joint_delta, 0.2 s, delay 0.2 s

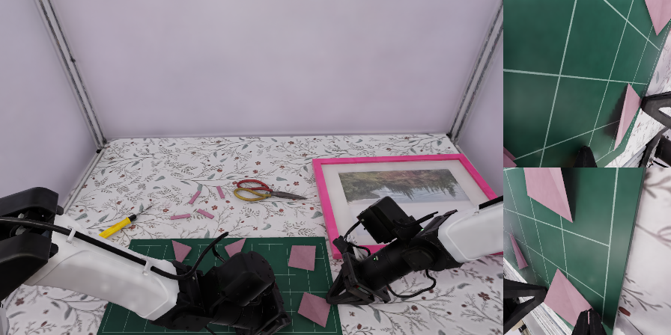R joints 38 90 31 -3 -35 47, 173 -140 19, -5 68 -73, -1 -73 -68, 0. L joints -72 112 55 10 1 -91, 138 -46 15, 20 -65 -73, 22 -70 68, 0. Camera -161 -6 635, 77 2 -64, -2 -100 -5

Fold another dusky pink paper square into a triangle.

R500502500502500498500 L501502502507501500500
